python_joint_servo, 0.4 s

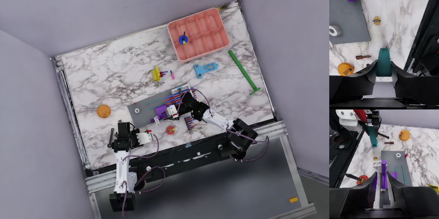R joints 36 101 50 24 -57 -27, 261 44 118, -9 96 -25, 99 10 4, 28. L joints -13 72 49 -63 15 76, 190 254 86, 0 -25 -97, -100 0 0, 36. Camera 228 49 1462, 5 -1 -100, -29 -96 0
right.servo_j([0.623, 1.761, 0.868, 0.410, -0.990, -0.463])
right.gripper.move(0.028)
left.servo_j([-0.236, 1.265, 0.861, -1.101, 0.258, 1.332])
left.gripper.move(0.036)

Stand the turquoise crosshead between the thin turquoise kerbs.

left.servo_j([-0.230, 1.254, 1.011, -1.260, 0.260, 1.338])
left.gripper.move(0.000)
